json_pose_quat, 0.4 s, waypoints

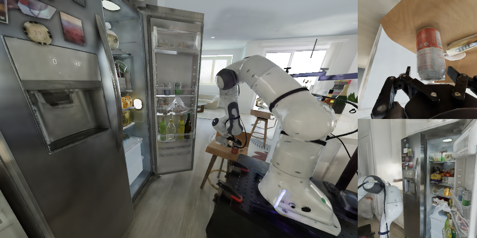R 242 -503 701, -43 -62 -66, 83 -55 -3, 88. Camera 133 544 1203, 55 -77 -31, -81 -59 3
{"arm": {"position": [0.242, -0.503, 0.701], "rotation": [0.183, 0.798, 0.438, -0.372], "gripper": 0.088}}

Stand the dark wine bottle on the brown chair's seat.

{"arm": {"position": [0.295, -0.459, 0.761], "rotation": [0.198, 0.773, 0.483, -0.359]}}
